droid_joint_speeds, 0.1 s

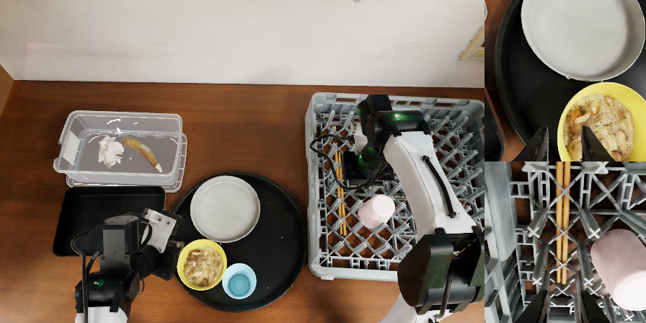R joints 4 110 98 -78 1 6, 364 -223 156, 1 -1 -100, -4 -100 1, 22. L joints 3 48 30 -41 22 15, 214 194 121, 49 -36 -79, -39 -91 18, 24. Camera 35 39 913, 44 1 -90, 2 -100 0

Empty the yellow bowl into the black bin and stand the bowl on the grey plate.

[0.00, 0.00, 0.00, 0.00, 0.00, 0.00, 0.76, -0.04, -0.04, -0.09, 0.10, -0.02, -0.07, 0.75]
